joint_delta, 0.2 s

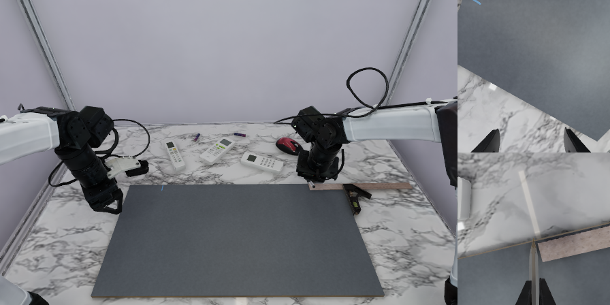R joints 31 113 80 -42 10 46, 380 -207 63, 31 -2 -95, -28 -96 -8, 7. L joints -15 87 66 -62 7 43, 271 302 123, 9 -14 -99, -86 -51 -1, 55. Camera -186 36 656, 76 -2 -65, -3 -100 -1

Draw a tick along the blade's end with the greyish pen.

R499498497496478499493 L500500500500500500501
